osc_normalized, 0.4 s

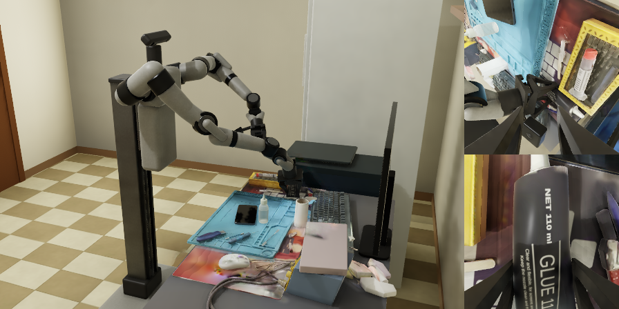R 536 133 18, 9 34 -94, 98 15 15, 49. L 370 207 165, 34 -63 -70, -16 69 -71, 31. Camera 900 -1663 843, -31 89 -34, 94 33 0

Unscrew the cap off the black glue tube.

[-0.013, -0.009, 0.093, -0.010, 0.003, -0.002, 0.86, 0.000, 0.000, 0.000, 0.000, 0.000, 0.000, 0.34]
